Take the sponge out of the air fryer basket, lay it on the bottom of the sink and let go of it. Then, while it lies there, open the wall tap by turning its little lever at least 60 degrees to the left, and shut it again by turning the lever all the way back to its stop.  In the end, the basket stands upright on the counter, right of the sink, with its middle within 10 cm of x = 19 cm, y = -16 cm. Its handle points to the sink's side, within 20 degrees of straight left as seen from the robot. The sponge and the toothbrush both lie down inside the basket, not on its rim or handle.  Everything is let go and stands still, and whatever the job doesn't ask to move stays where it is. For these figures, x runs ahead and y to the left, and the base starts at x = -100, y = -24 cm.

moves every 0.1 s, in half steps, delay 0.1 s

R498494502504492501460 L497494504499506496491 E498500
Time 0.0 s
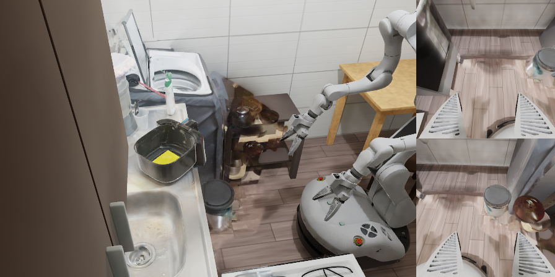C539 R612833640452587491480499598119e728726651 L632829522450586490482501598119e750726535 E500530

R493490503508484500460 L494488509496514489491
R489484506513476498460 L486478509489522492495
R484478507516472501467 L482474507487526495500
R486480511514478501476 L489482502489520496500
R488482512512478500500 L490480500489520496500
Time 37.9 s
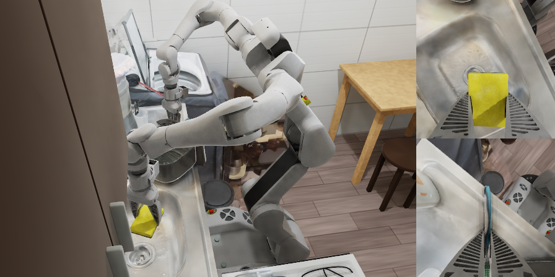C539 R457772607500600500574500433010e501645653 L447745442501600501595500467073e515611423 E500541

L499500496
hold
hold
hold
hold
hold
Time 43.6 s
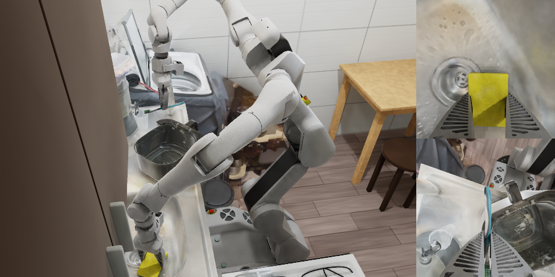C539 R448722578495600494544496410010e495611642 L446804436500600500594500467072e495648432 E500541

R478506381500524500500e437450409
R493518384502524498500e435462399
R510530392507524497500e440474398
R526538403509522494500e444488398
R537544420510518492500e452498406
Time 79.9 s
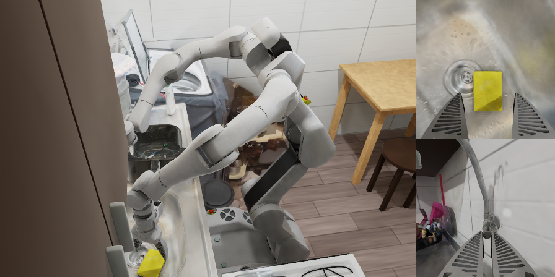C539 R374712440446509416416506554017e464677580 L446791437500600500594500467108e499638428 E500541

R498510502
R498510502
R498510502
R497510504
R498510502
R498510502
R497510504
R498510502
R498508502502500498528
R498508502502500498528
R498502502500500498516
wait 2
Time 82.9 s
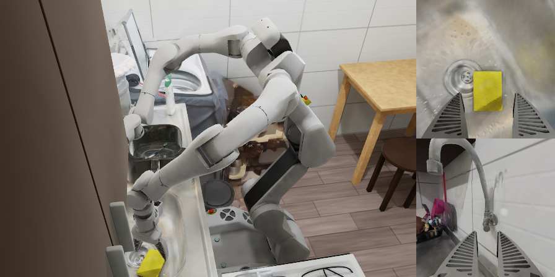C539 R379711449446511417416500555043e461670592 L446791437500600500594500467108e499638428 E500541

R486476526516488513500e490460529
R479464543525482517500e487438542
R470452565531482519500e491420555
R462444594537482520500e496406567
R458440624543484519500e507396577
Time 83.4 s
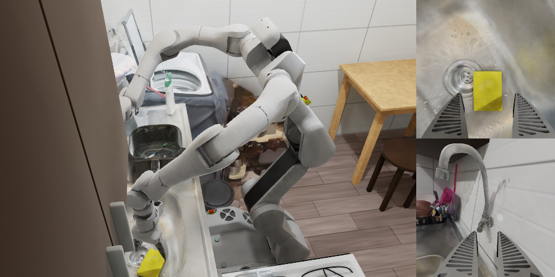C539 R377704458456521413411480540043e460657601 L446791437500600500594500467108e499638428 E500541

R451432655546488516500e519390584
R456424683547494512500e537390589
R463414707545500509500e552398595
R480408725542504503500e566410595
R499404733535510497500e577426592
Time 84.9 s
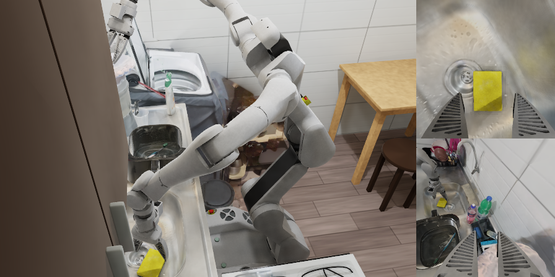C539 R398660576465575444407478529043e500625651 L446791437500600500594500467108e499638428 E500541

R511494506e505504503
R504498503
hold
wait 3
L496530497e490524508
L495584493e477568524
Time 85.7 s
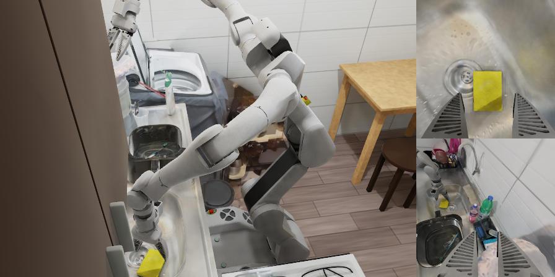C539 R401658578465575444407479530043e501626652 L446792437500600500594500467108e499639429 E500541

L504602499e474580529
L514564503e486548518
L507522506
L499504504
hold
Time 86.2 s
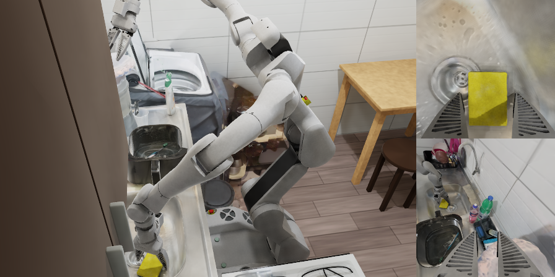C539 R401658578465575444407479530043e501626652 L446805436501600500594499467108e495649432 E500541

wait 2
L500500500500500500495
L500500500500498500495
L500500500500498500490
L500500500500500500490
L502500500500500500490
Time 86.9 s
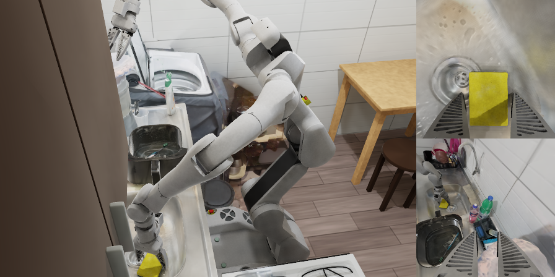C539 R401658578465575444407479530043e501626652 L446805436500600500594500467098e495649432 E500541

L502500500500500500490
L500500498500498500490
L498500498500498500490
L498500500500500500490
L500500500500500500490
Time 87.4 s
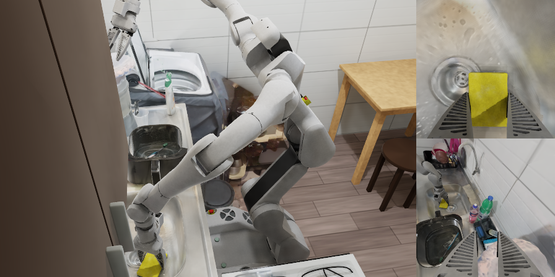C539 R401658578465575444407479530043e501626652 L446805436500600500595500467078e495649432 E500541

L500500502500500500490
L500500502500500500490
L500500500500500500490
L500500500500500500495
L500500500500500500495
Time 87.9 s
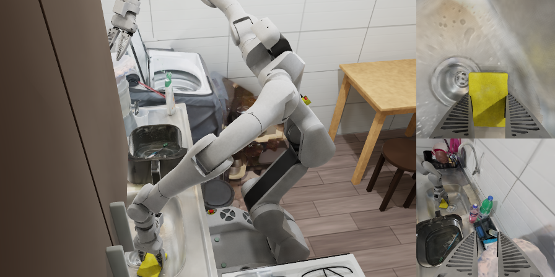C539 R401658578465575444407479530043e501626652 L446805436500600500595500467072e495649432 E500541

L500500500500500500495
L500500500500500500505
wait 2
L495488505e500492498
L481454521502500500500e503468496
L465406540504500503500e506434493
L456362554505500503500e514404493
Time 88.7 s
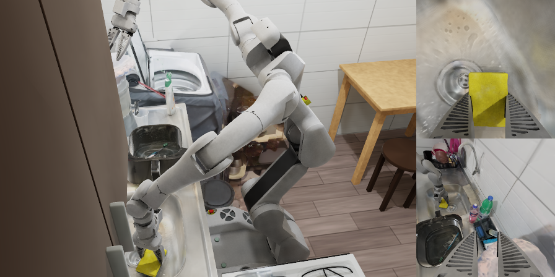C539 R401658578465575444407479530043e501626652 L445799439501600501594500467072e496644432 E500541

L460328563504502503500e524386491
L474308568501504504500e537374491
L494300570501506504500e550370494
L516306562500508502500e560378498
L532326552496510501500e566392499
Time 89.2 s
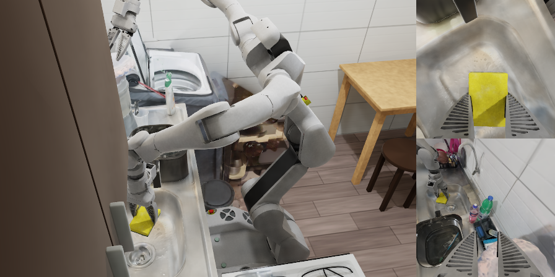C539 R401658578465575444407479530043e501626652 L442757457501600504593501464072e504617430 E500541

L538354543495510503500e563412501
L537390528495508503500e553434501
L524432513e535460501
L509472504e514484501
L502494498
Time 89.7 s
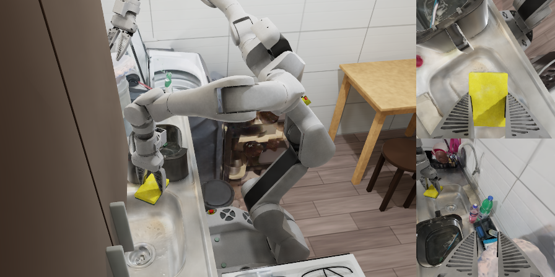C539 R401658578465575444407479530043e501626652 L450729465500600501591501459072e515600431 E500541

hold
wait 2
L495498503e492498509
L479490522496502501500e476492528
L458484553491506502500e456488556
L449484587491510502500e440488582
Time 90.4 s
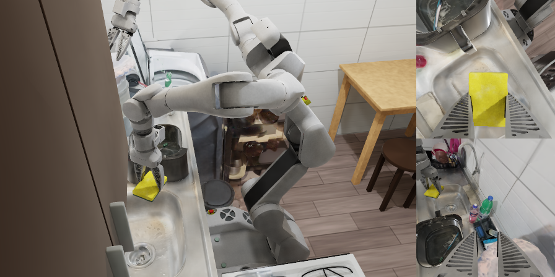C539 R401658577465575444407479530043e501626652 L447727469499600499591501458072e513598435 E500541

L452490625491514502500e432492602
L462496662493518503500e432500619
L489508692498520500500e437510626
L516516706500520498500e449518628
L542522703503520495500e461524621
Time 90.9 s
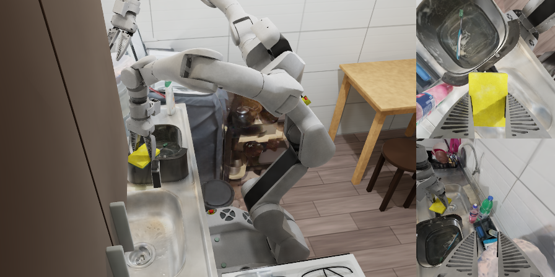C539 R401658577465575444407479530043e501626652 L438724507496600496585501447072e499597460 E500541

L560524682506518493500e472526605
L560522643506514493500e483524580
L543516589503508495500e491516551
L519508537e496508522
L504502511
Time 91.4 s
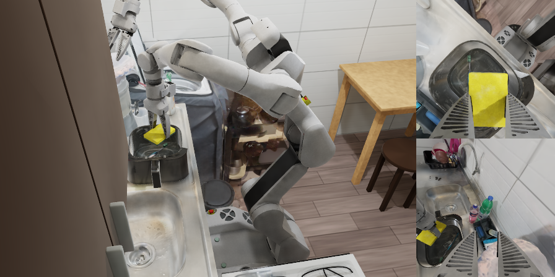C539 R401658577465575444407479530043e501626652 L449727542500600500578500438072e493602481 E500541

L501500504
L501500504
L501500504
L501500504
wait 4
L492550500e484528507
L486660499e454596525
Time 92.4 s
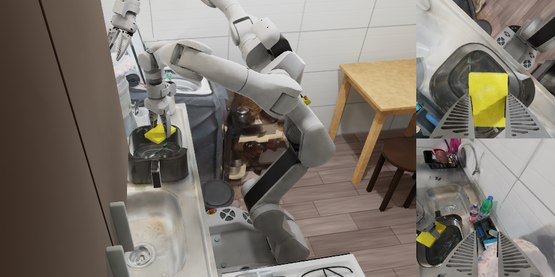C539 R401658577465575444407479530043e501626652 L449729543500600500578500438072e492604482 E500541

L498746500e439650538
L523714505501504496500e456636536
L527606510e482568519
L511528508
hold
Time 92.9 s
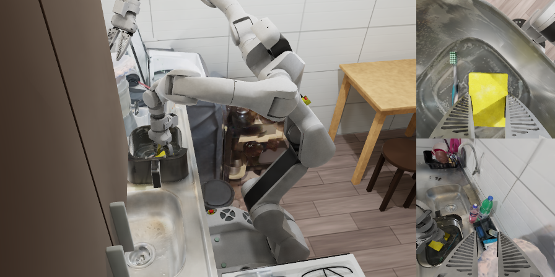C539 R401658577465575444407479530043e501626652 L449767543501600500578499437071e484626488 E500541

hold
hold
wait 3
L500500498500500502525
L500500498500500502525
L498498498498500500515
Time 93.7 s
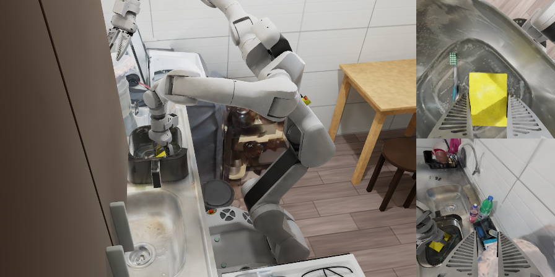C539 R401658577465575444407479530043e501626652 L449768543500600501577500436086e484626488 E500541

L496498497
hold
hold
hold
hold
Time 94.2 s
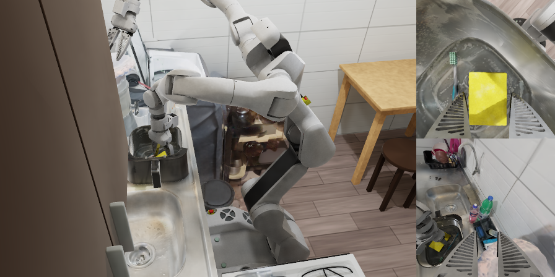C539 R401658577465575444407479530043e501626652 L449768543501600500577500436094e484625488 E500541

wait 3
L494472499e503480495
L484400499500498500500e515434485
L483318503e536386473
L491274502e558360469
L506286501e567370473
L510350502e553412482
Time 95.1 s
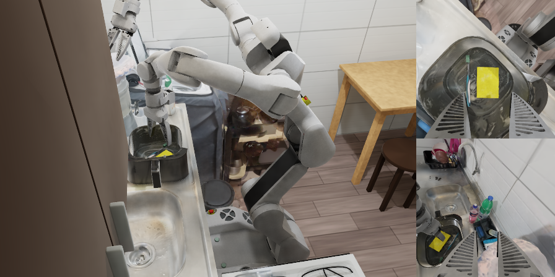C539 R401658577465575444407479530043e501626652 L448732543501600499578499437094e491607484 E500541

L504432501e526460491
L504484503
L507498504
L507500504
L507500504
L507500504
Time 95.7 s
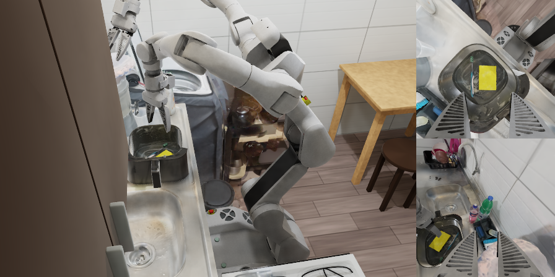C539 R401658577465575444407479530043e501626652 L448719543500600499578500437094e496597482 E500541

L505500503
hold
hold
hold
hold
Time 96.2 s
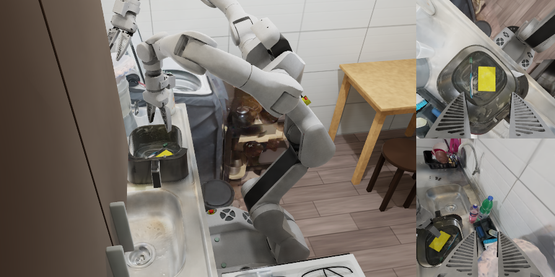C539 R401658577465575444407479530043e501626652 L449719543500600500578499437094e496597482 E500541

hold
hold
hold
hold
hold
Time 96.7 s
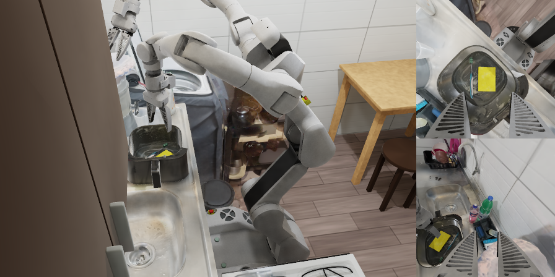C539 R401658577465575444407479530043e501626652 L449719543500600500578499437094e496597482 E500541

hold
hold
hold
hold
hold
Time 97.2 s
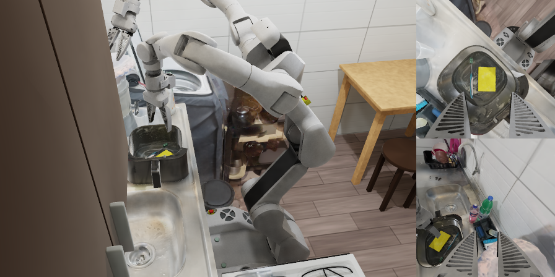C539 R401658577465575444407479530043e501626652 L449719543500600500578499437094e497597482 E500541

done
